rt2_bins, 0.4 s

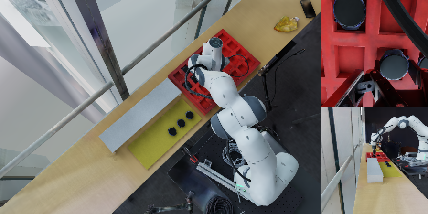R 629 -284 55, -1 0 -100, -7 100 0, 48. Camera 341 362 1466, 20 -19 -96, -67 -74 1

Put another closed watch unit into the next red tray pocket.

0 128 128 125 128 128 128 233
